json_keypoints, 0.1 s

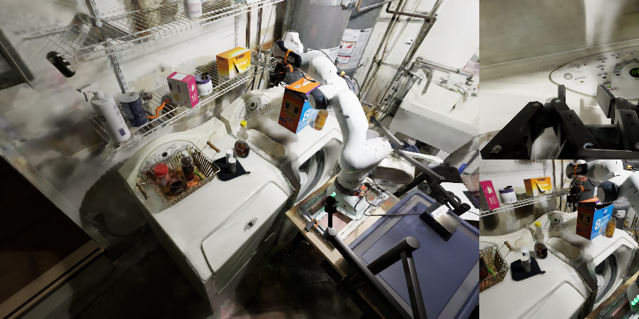R 764 -175 204, 8 14 -99, 2 99 14, 38. Camera -208 868 988, 53 -42 -74, -60 -80 2
{"arm": {"points": [754.0, -191.2, 322.7, 763.7, -203.4, 200.2, 764.6, -145.8, 208.4]}}

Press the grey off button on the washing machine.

{"arm": {"points": [753.2, -190.7, 322.7, 762.6, -222.9, 197.3, 764.1, -125.2, 211.2]}}
